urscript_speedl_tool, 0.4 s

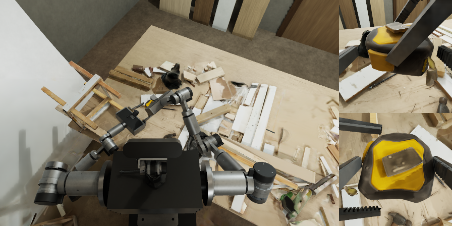R -96 1041 643, -41 82 40, 70 0 71, 79. L -119 1053 622, 68 21 70, 72 0 -70, 91. Camera 1314, 1 87 49, 100 -1 0

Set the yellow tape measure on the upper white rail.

speedl(in_tool([0.000, 0.000, 0.000, 0.00, 0.00, 0.00]), a=5) # right
rq_move(152) # right
speedl(in_tool([-0.005, 0.000, 0.070, 0.00, 0.00, 0.00]), a=5) # left
rq_move(1) # left
